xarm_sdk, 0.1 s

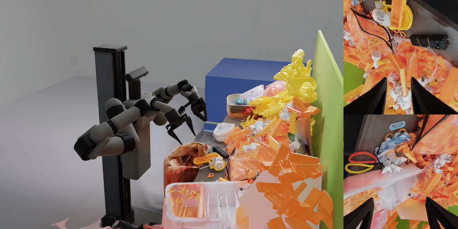R 375 -194 209, 65 -14 -75, 67 57 48, 64. L 346 140 178, 63 -38 -68, -25 73 -64, 29. Base. Camera 872 -1564 847, -36 87 -34, 92 38 0
right.set_servo_cartesian([375.4, -193.7, 209.3, 147.3, 27.5, 113.7])
right.set_gripper_position(603)
left.set_servo_cartesian([345.8, 140.4, 177.6, -136.7, 21.6, -142.2])
left.set_gripper_position(274)
base.move(0.0, 0.0, 0.0)

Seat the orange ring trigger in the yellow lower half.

right.set_servo_cartesian([381.7, -181.8, 195.1, 149.3, 24.8, 110.8])
right.set_gripper_position(535)
left.set_servo_cartesian([350.5, 121.9, 163.9, -135.2, 18.5, -143.6])
left.set_gripper_position(147)
